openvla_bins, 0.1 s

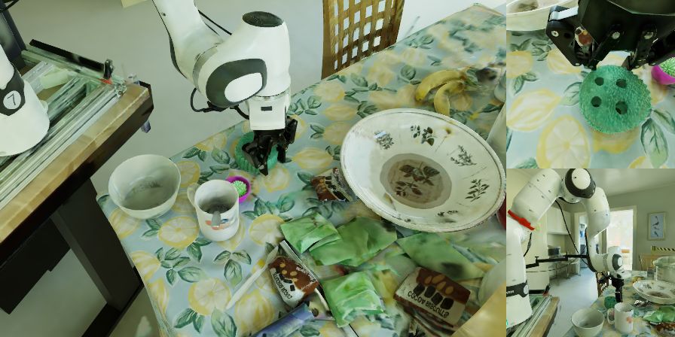R 43 -10 950, 8 70 71, -73 53 -43, 47. Camera 749, 0 -63 -77

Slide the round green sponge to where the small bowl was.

121 122 133 131 120 123 141
